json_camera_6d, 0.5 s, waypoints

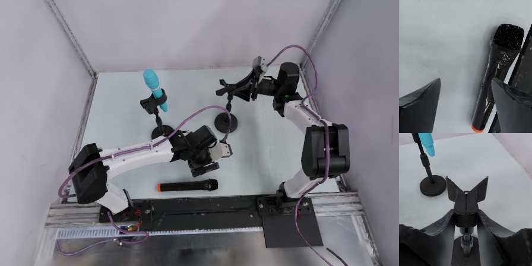R 132 -168 876, -96 -19 20, 27 -84 48, 26. L 4 121 883, 41 32 85, 23 87 -44, 62. Camera 937, -1 -49 -87
{"right": {"position": [0.132, -0.168, 0.876], "rotation": [-0.070, -0.512, -0.856, 0.267, -0.836, 0.479], "gripper": 0.026}, "left": {"position": [0.004, 0.121, 0.883], "rotation": [0.883, -0.378, -0.279, 0.234, 0.868, -0.438], "gripper": 0.062}}

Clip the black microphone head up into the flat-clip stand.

{"right": {"position": [0.132, -0.165, 0.879], "rotation": [-0.071, -0.529, -0.845, 0.267, -0.827, 0.495], "gripper": 0.000}, "left": {"position": [-0.011, 0.187, 0.879], "rotation": [0.998, -0.060, -0.001, 0.052, 0.869, -0.493], "gripper": 0.062}}
